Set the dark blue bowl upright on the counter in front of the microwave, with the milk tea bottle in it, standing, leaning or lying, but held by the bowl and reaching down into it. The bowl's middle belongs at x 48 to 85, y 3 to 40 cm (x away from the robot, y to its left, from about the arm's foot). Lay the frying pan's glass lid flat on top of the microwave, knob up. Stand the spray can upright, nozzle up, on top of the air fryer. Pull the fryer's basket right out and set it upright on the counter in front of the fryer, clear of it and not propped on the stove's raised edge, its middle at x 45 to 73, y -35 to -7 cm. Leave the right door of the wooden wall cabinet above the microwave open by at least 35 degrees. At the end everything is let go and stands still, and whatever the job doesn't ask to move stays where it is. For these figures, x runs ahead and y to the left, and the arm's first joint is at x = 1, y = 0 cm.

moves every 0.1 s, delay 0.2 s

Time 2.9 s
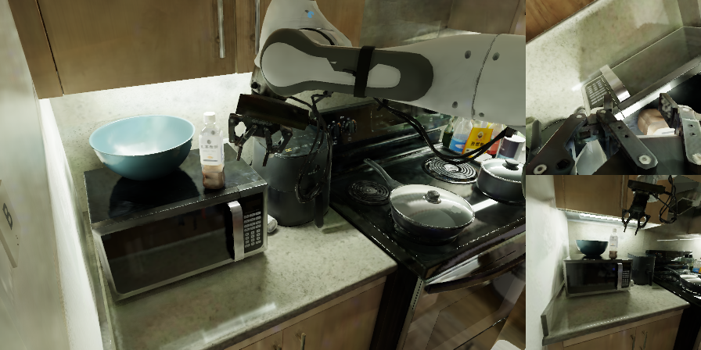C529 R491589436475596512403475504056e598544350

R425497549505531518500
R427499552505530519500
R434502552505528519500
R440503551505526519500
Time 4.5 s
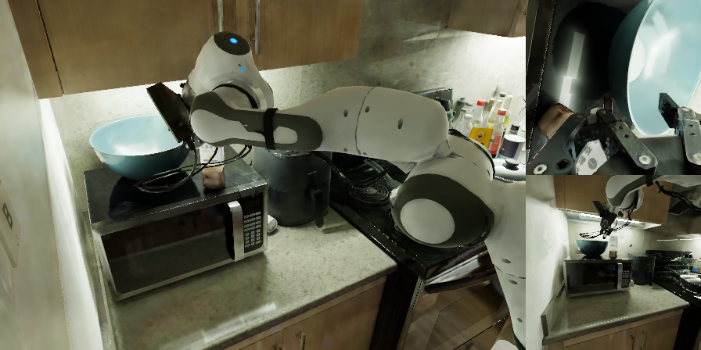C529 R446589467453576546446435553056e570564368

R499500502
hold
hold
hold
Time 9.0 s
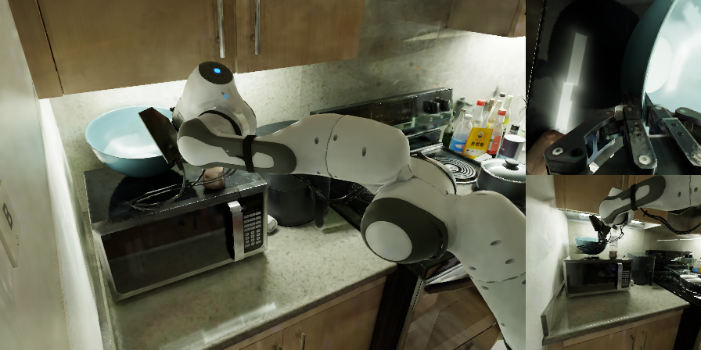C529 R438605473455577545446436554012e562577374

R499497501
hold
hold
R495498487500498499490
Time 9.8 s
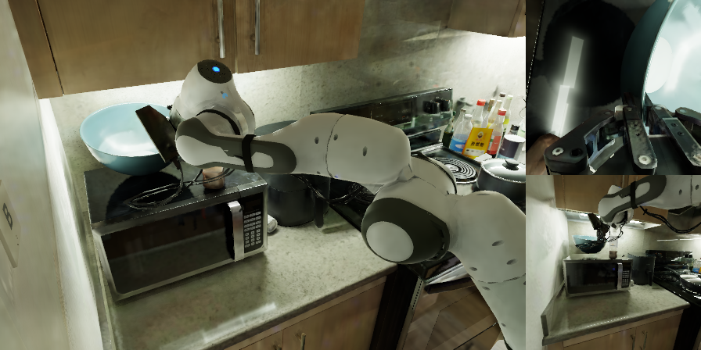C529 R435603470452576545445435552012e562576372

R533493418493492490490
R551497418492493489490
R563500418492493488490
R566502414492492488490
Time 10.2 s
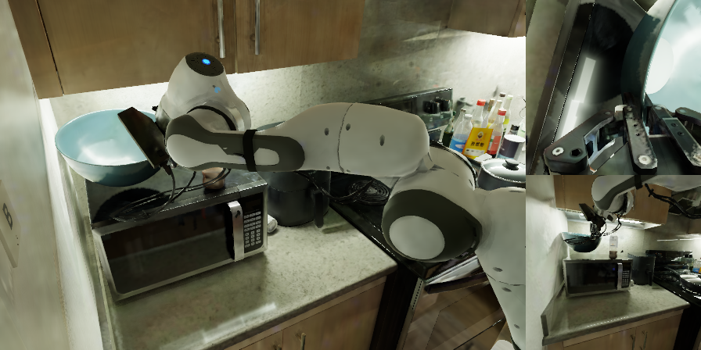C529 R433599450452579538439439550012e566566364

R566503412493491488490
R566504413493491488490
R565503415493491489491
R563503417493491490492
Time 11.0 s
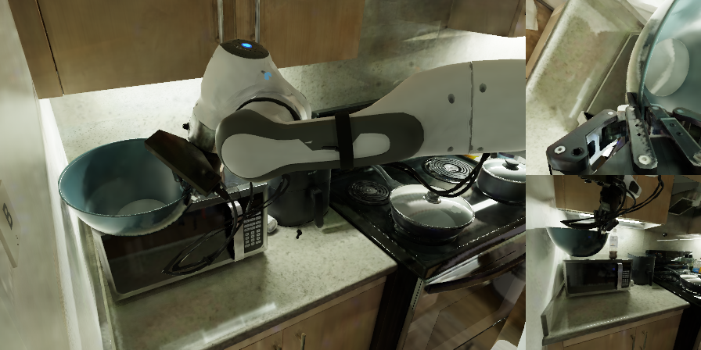C529 R464597404464591521420458543008e598543342

R549557457495494493493
R538572479496497495493
R526580495497499498494
R517582505
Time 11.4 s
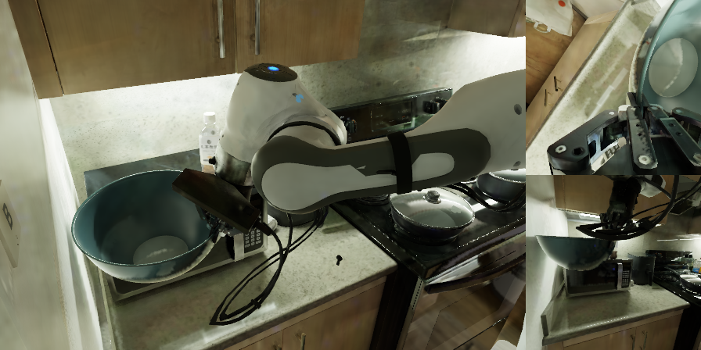C529 R479609387471595515413467538006e610540335

R514581512498501500495
R511579516
R508579518498502500495
R505576518498503501495
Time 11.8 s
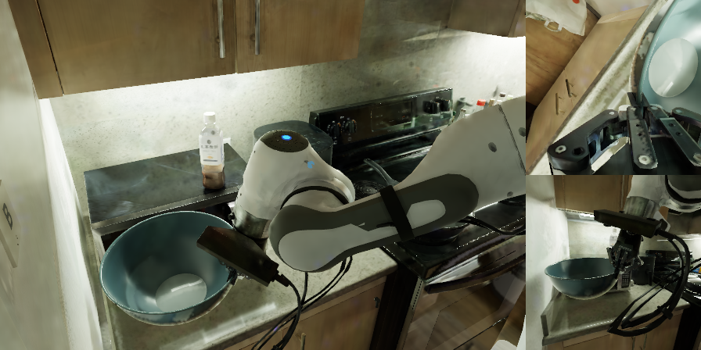C529 R485632386473595513412470537006e610540335

R502574517498503501495
R498562515
R495551514
R492536512
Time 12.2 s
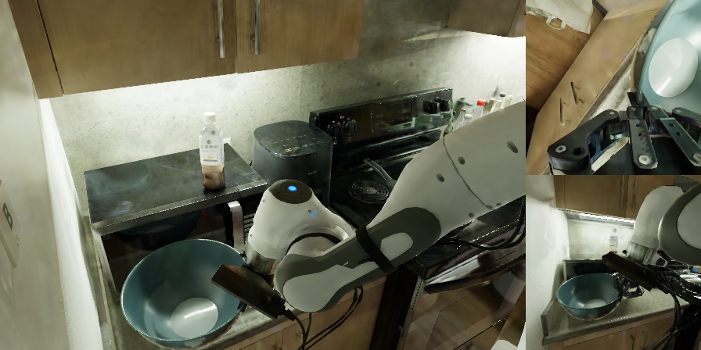C529 R490660390474596513412471539006e601542340

R491525511
R491516510
R492510510
R493505509
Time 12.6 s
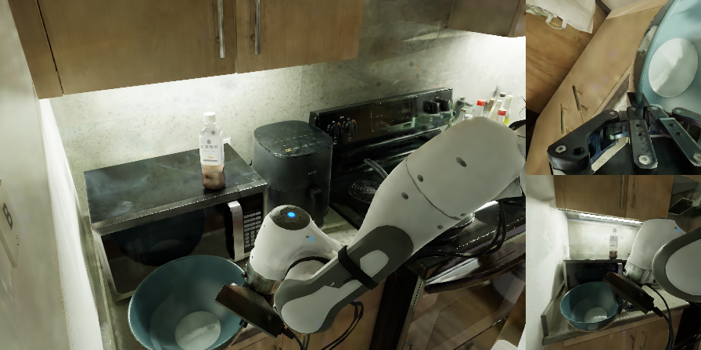C529 R490673392474596512413471539006e593544345

R495503508
R495503507
R495503507
R495503507
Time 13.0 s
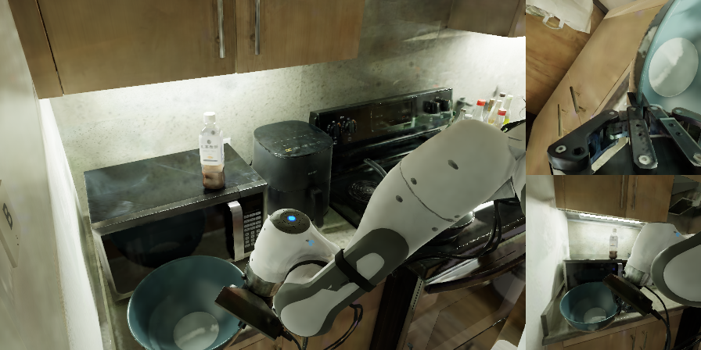C529 R489674392473595513413470539006e591545346

R495503507
R495503507
R496502506
R497502504
R498501501
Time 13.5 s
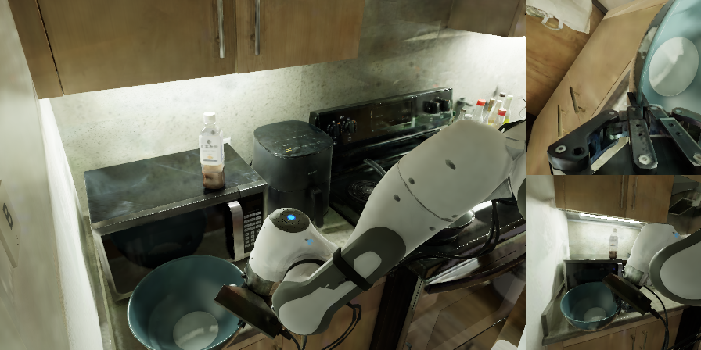C529 R489674393473595512413470540006e591545346

hold
R501501498
R502501498
R502501498
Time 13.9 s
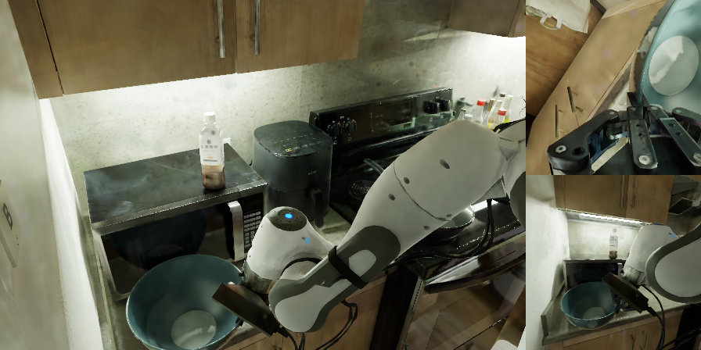C529 R488674394472595512414470540006e590546347

R502501498500500499540
R502501498500500499540
R502500498500500499540
R502500498500500499540
R505485496500500499540
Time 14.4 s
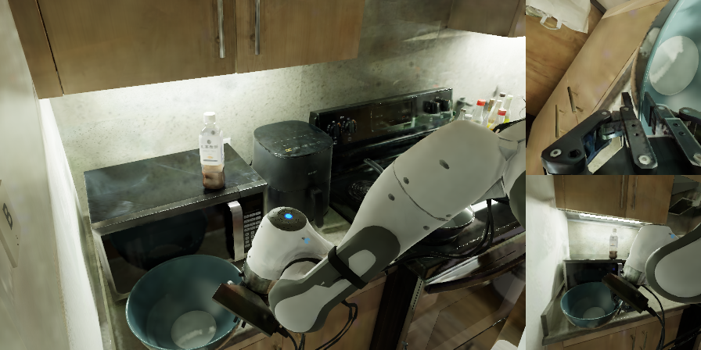C529 R488675394473595512413470540022e590546347

R509470495500500499540
R513445497502497500540
R518425499504494500533
R519413508509488501524
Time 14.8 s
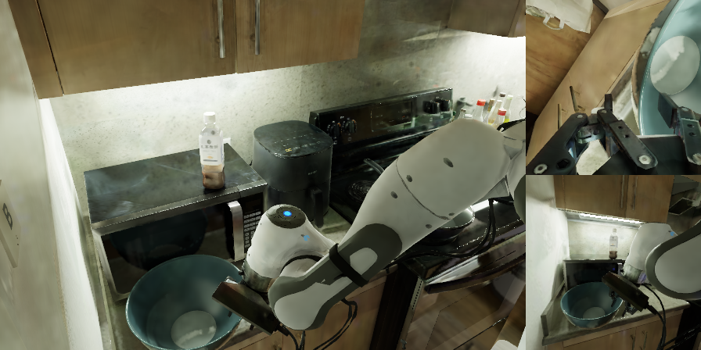C529 R489672394474596512413471540059e592545346

R521409516513482501515
R520411526517477501506
R518415533519474501500
R514419540520472500500
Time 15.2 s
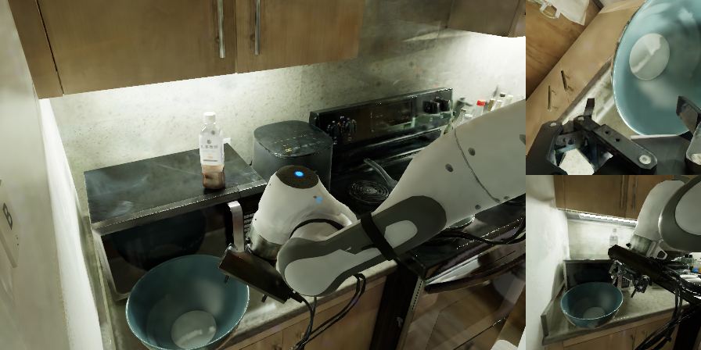C529 R491648397471594516409467526088e606541339

R511423544521472499500
R506428551523472498500
R501431555524472497500
R495438562524473496500
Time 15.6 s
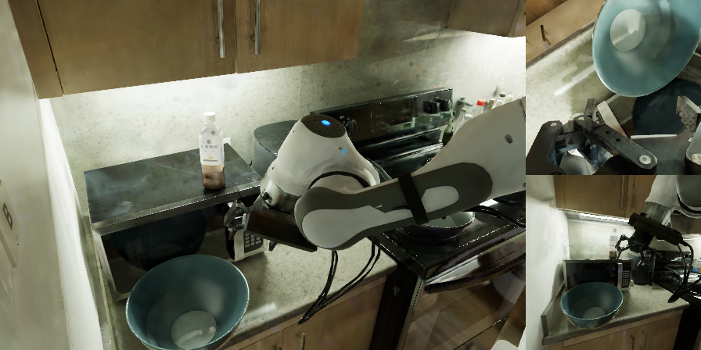C529 R493623408463589525407464493088e617539334

R491443567525474495500
R484452573525475494500
R478459578525476494500
R472469578524478494500
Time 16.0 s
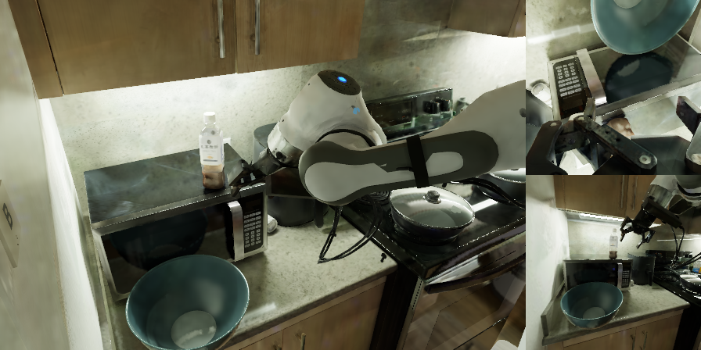C529 R493603425456583535413471460088e618540336

R467475577523480496500
R467482567520484497500
R469486560517486498500
R475489547514490499500
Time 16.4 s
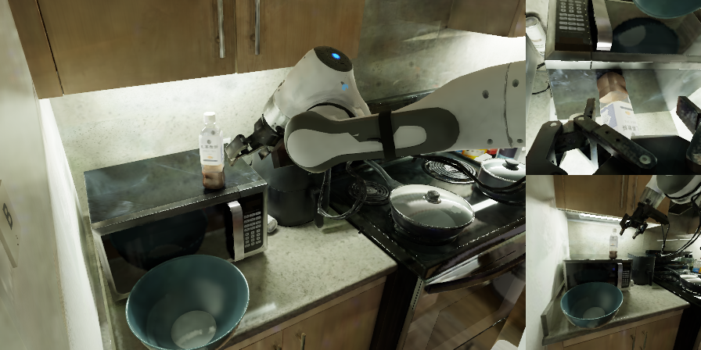C529 R488593446453577543423488437088e609541343

R480490538511492499500
R486492526508495500500
R490493517505497501500
R493494511504498502500
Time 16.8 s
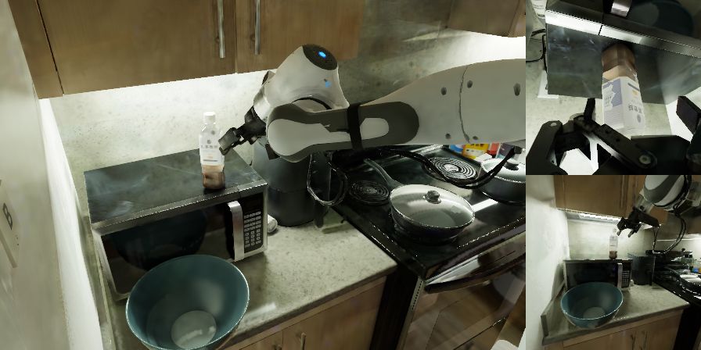C529 R483592458450574546430497429088e601543348

R495495508503499502500
R497496507503500502500
R497496507503500502500
R498498506
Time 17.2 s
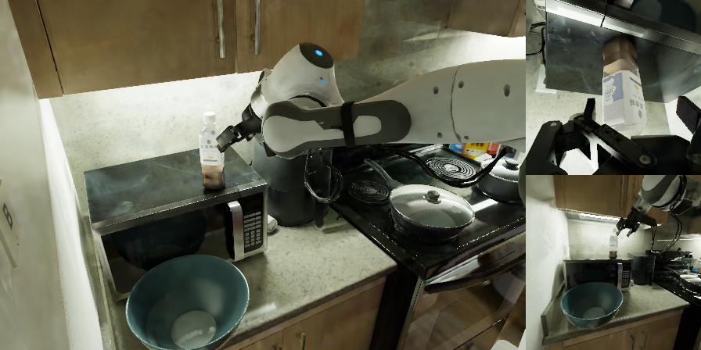C529 R481591460450573547432500427088e599543349

R498499504
R499500502
hold
hold
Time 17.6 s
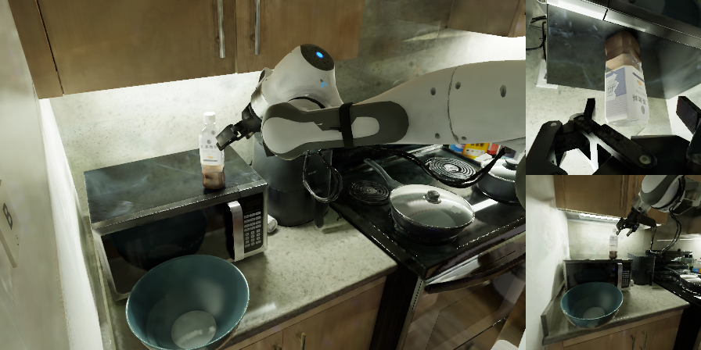C529 R481590462449571548432501427088e598544350

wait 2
R493502506
R486504512
R477508521
R471511528
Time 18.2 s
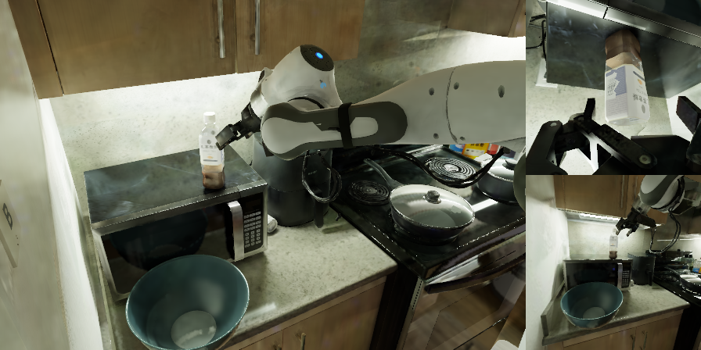C529 R480590462448571549432500427088e597544351

R466513532
R464513535
R468511530
R472508526
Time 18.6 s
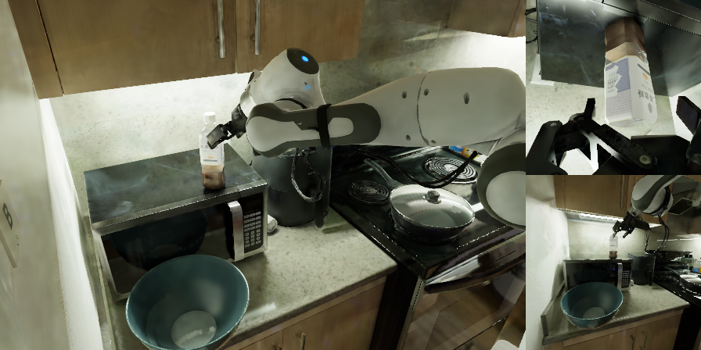C529 R473593469448570549432500427088e590548355

R482504516
R489501508
R495499501
R498499498497499499500
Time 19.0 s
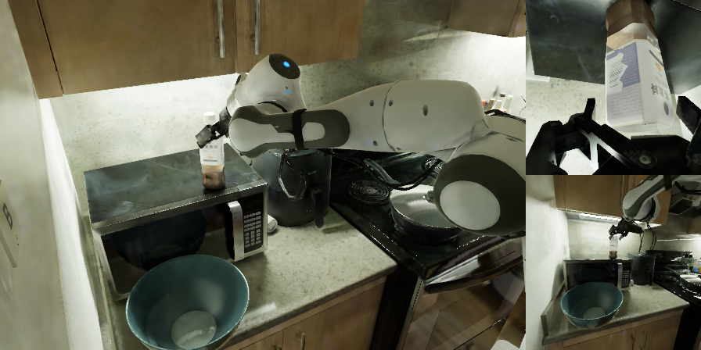C529 R466596477448569550431501427088e582553361

R500500496497499499500
R500501496497499498500
R500501497
R500500498
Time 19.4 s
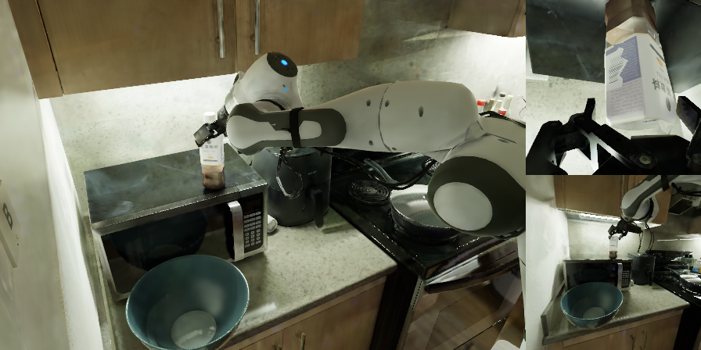C529 R465595478448569549431500427088e580554362

hold
hold
hold
hold
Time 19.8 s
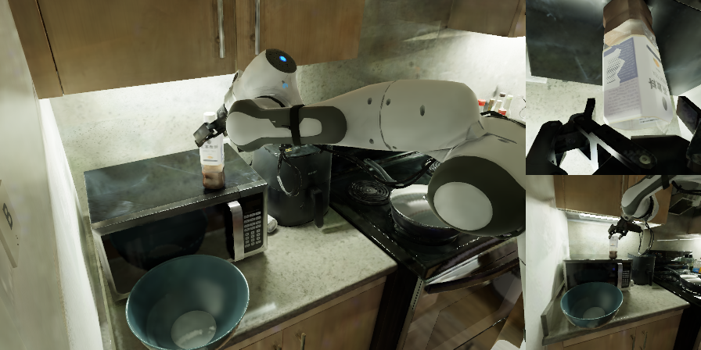C529 R465595477448571548432500427088e581554362

hold
hold
hold
R500500500501500500460
R500500500501500500460
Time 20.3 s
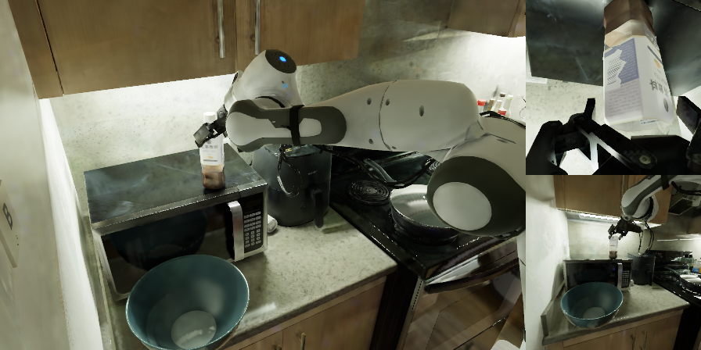C529 R465595477448571548432500427088e580555363

R500500500500500500460
R500500500500500500460
R500501500500500500460
R500501499500500500460
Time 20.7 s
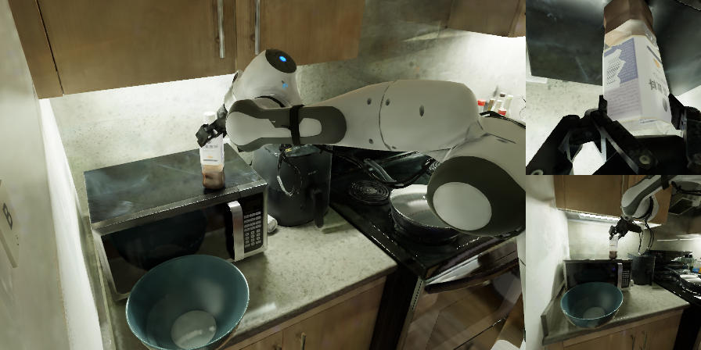C529 R465595477448571548432500427063e580555363

R500501500500500500460
R500501500500500500460
R500501500
R500501500
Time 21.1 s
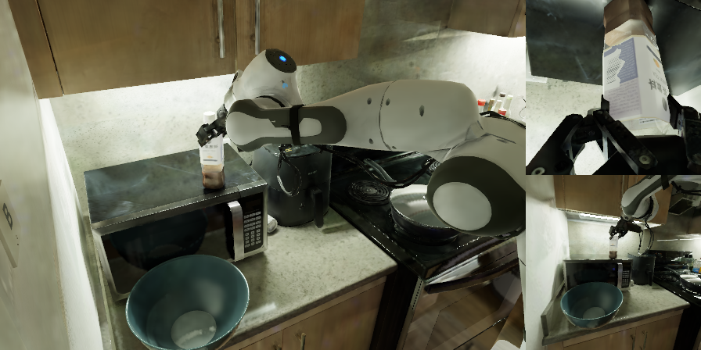C529 R465595477448571548432500427061e581554362

R500501500
R500501500
R501491491
R502480483500499500490
R501477460500497500490
R502474439500495500490
R504479420500493500490
R507486409499492500490
R510495406499492501490
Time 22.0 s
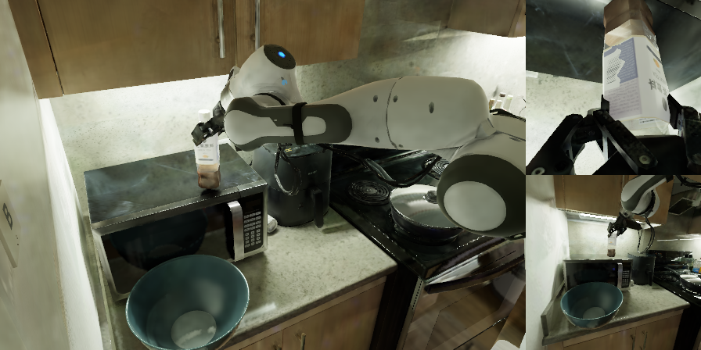C529 R462591469446571546436501424061e583552359

R511502407499492501490
R510515413500492502490
R508526418500492502490
R504541428500493503490
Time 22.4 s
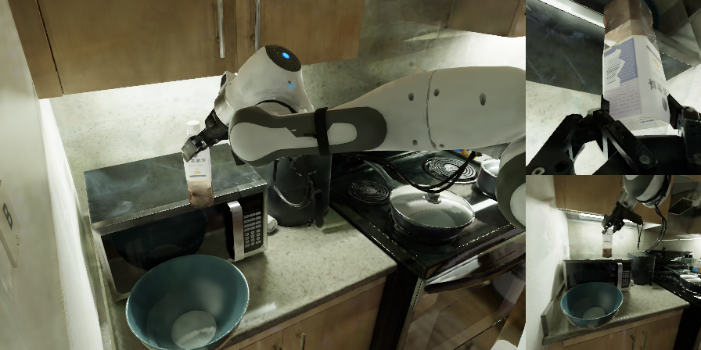C529 R460590443443572539445501417061e592545350

R502551438500494503490
R499560450500496503490
R498564459500497503490
R497567469500498504490
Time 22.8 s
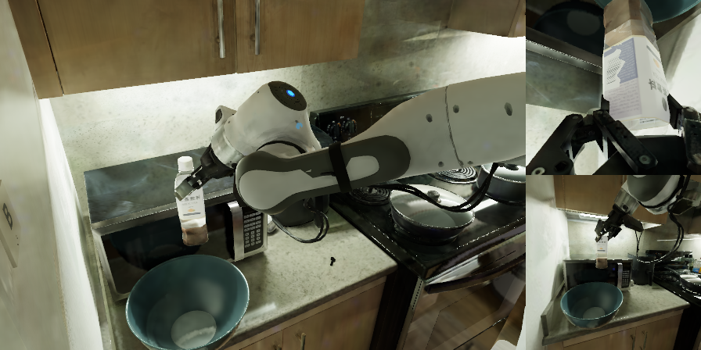C529 R458604422439573533454501411061e596543344

R495569476501498505490
R494572483501499505490
R494573488501500505490
R495572494502500506490
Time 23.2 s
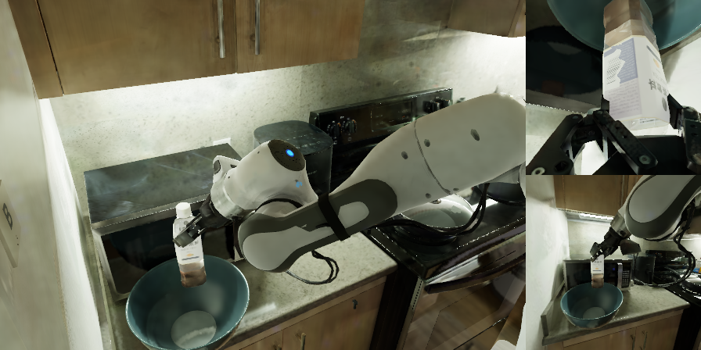C529 R457627411438572530457501409061e591545345

R496571499503500506490
R498558503502501505490
R499546505502501504490
R499527505502501504490
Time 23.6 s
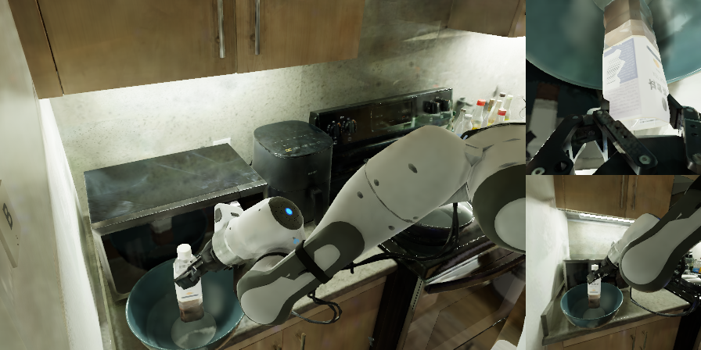C529 R455649408436571529459500409061e581550350

R498514504502501504490
R497504504502500504490
R499503503
R499503503
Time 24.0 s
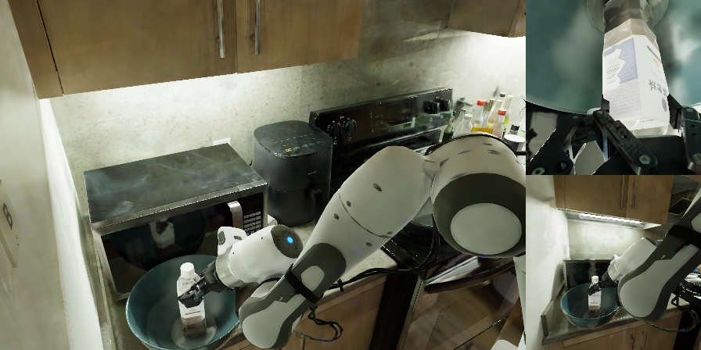C529 R455664408435569530458500409061e573556355

R500503502
R500503502
R500503502
R500503502
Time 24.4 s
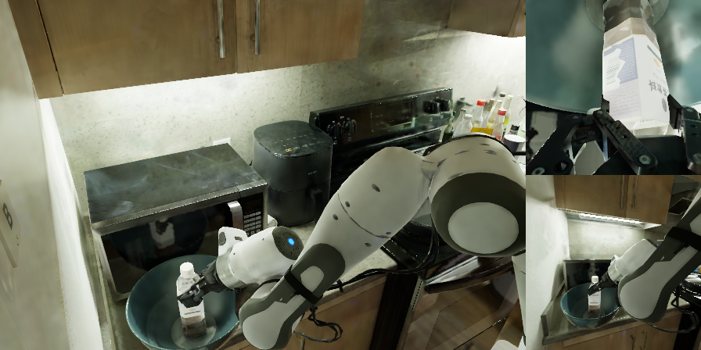C529 R455664408434568530458499409061e573557356

R500503502
R500503502
R501503502
R501503502
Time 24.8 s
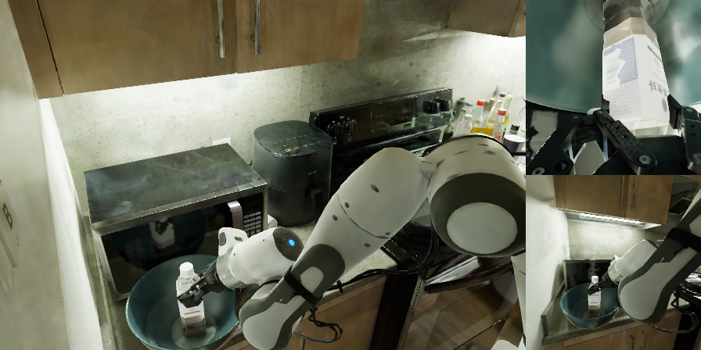C529 R455664408433568531458499409061e573557356

R501503502
R501503502
R501503502
R501503501500500499527
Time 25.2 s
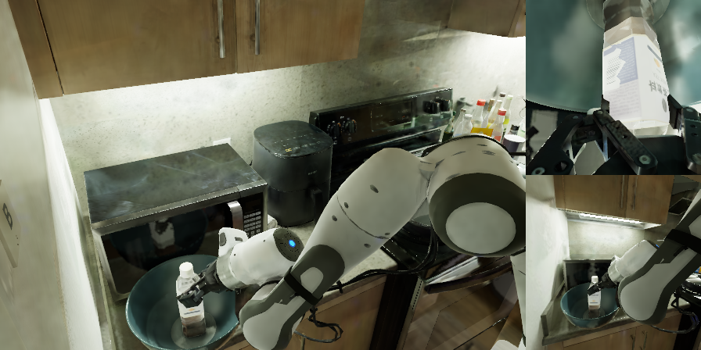C529 R454664408433567531458500409061e572557356

R501503501500500499527
R502503501500500499527
R501500501500500500520
R509485497501500500510
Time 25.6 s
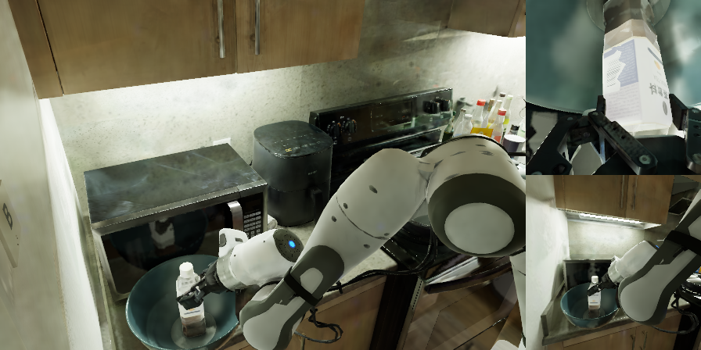C529 R455665408433568530458500409073e572557356

R517473493
R535458488501501501500
R553448483
R570447495499505499500
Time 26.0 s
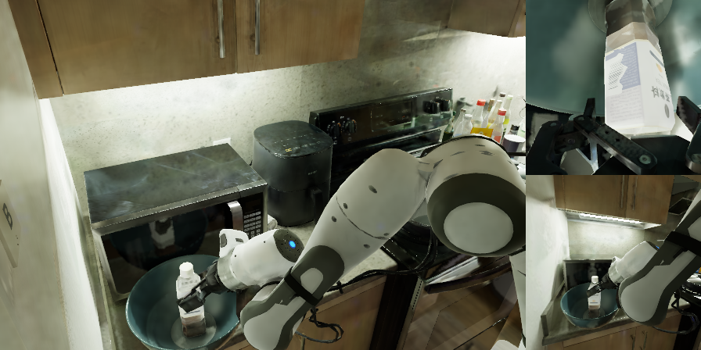C529 R456664409433568531458500409088e574556356

R581450506498509498500
R586460521497512497500
R585468529496514497500
R584474534496516498500
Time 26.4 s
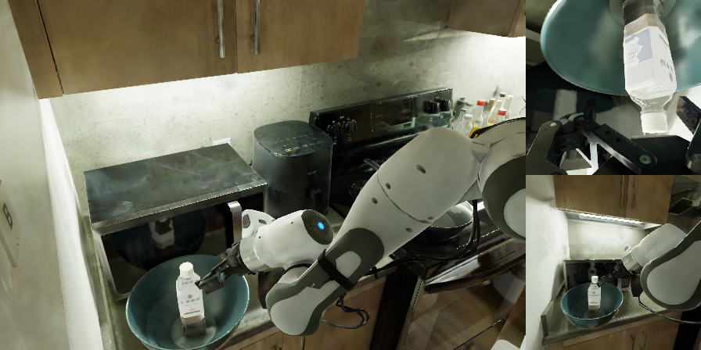C529 R470650412434566535455502411088e587548351

R582478537496517498500
R581481535496517499500
R579482533496517500500
R579485532496518500500
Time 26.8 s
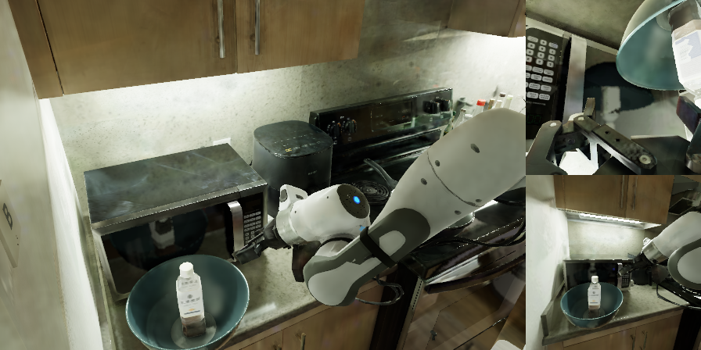C529 R492643427441568544443503418088e601542346

R579487530496518500500
R579489530496518501500
R579490528497518501500
R578492528497519501500
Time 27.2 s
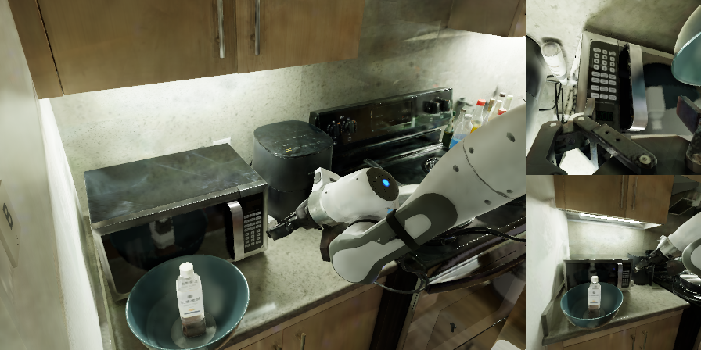C529 R514639441449568552430503429088e609540342

R579493528497519501500
R578494528497519501500
R576494528497519502500
R575494527497518502500
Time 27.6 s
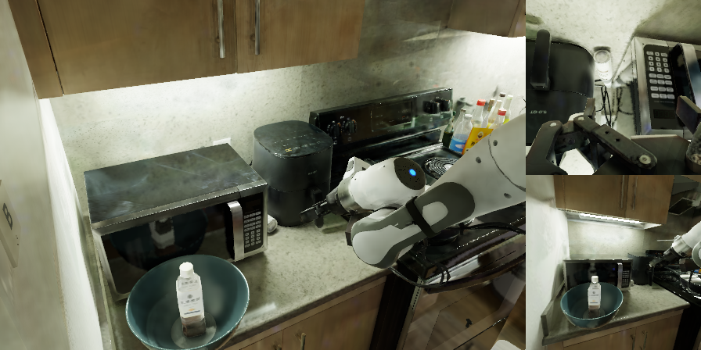C529 R537637455460569561418502443088e614540339

R575495528498518501500
R576496528498518501500
R576497529498518501500
R575498528498517501500
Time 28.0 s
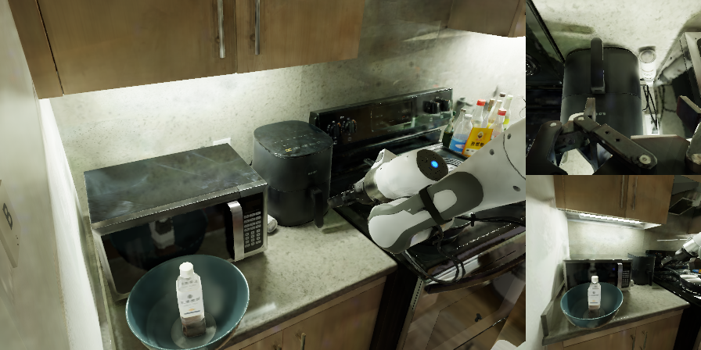C529 R560636467471569567409501459088e616540339

R573500530498517501500
R573503530497517501500
R574506531497517501500
R574508531497516501500
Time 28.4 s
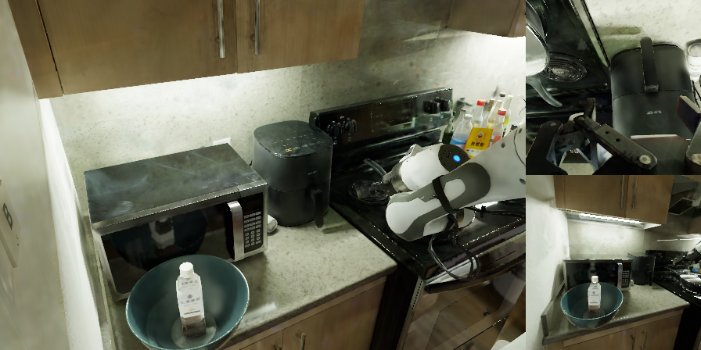C529 R584636476483569571403501476088e617540340

R574509530498516501500
R575511529498516501500
R576512527498516501500
R571512525498514501500
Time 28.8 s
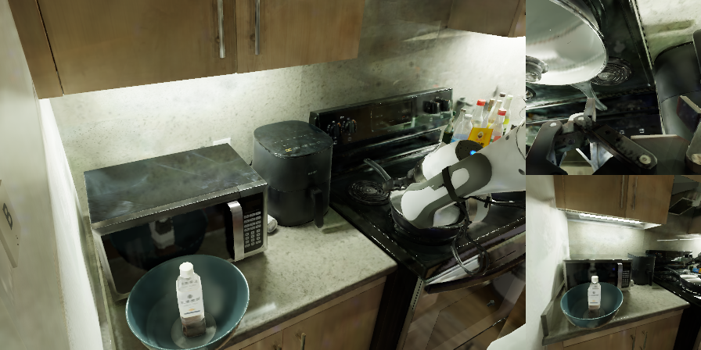C529 R607639485495570571400501492088e617541346

R565511524498513501500
R554509521498511501500
R546507518499509502500
R534505514499507502500
